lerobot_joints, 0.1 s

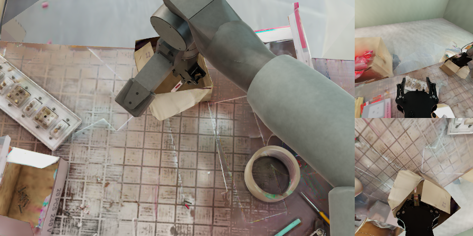R joints 96 -4 -128 -46 27 -12 66, 528 3 45, 5 1 -100, 60 80 4, 12. L joints 12 64 -22 -125 -81 54 13, 471 333 212, 80 -23 -56, -26 -96 2, 70. Camera 149 -22 949, 31 3 -95, 9 -100 0
{"right_j1.pos": 96.4, "right_j2.pos": -4.2, "right_j3.pos": -127.7, "right_j4.pos": -45.9, "right_j5.pos": 26.7, "right_j6.pos": -12.1, "right_j7.pos": 66.1, "right_grip.pos": 18, "left_j1.pos": 12.1, "left_j2.pos": 64.2, "left_j3.pos": -21.9, "left_j4.pos": -124.5, "left_j5.pos": -80.8, "left_j6.pos": 54.4, "left_j7.pos": 13.0, "left_grip.pos": 100}

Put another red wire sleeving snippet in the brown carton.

{"right_j1.pos": 94.6, "right_j2.pos": -3.8, "right_j3.pos": -125.6, "right_j4.pos": -45.3, "right_j5.pos": 23.9, "right_j6.pos": -11.8, "right_j7.pos": 66.4, "right_grip.pos": 0, "left_j1.pos": 12.1, "left_j2.pos": 64.2, "left_j3.pos": -21.9, "left_j4.pos": -124.5, "left_j5.pos": -80.8, "left_j6.pos": 54.4, "left_j7.pos": 13.0, "left_grip.pos": 100}
